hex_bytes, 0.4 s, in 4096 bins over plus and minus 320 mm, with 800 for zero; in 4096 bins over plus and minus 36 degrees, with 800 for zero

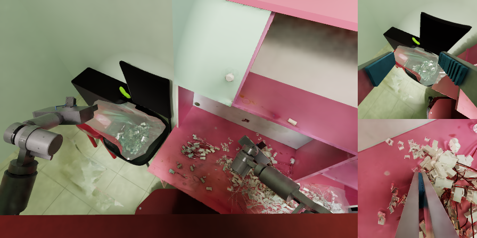R 399 821 328, 48 82 32, 56 0 -83, 0. L -376 554 406, 0 67 74, 100 -1 2, 74. Base. Camera 845, 0 84 54, 100 0 0

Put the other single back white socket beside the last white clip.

7F58068107F78067FFFFF800800800800800800000800800800
